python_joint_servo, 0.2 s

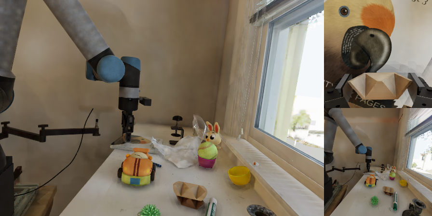R joints -170 -78 130 -142 -90 5, 398 209 40, 0 0 -100, 9 -100 0, 60. Camera 327 -557 267, 26 96 -13, 97 -25 9
arm.servo_j([-2.960, -1.369, 2.271, -2.475, -1.570, 0.092])
arm.gripper.move(0.060)

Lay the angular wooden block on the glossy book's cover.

arm.servo_j([-2.961, -1.349, 2.279, -2.500, -1.571, 0.091])
arm.gripper.move(0.020)
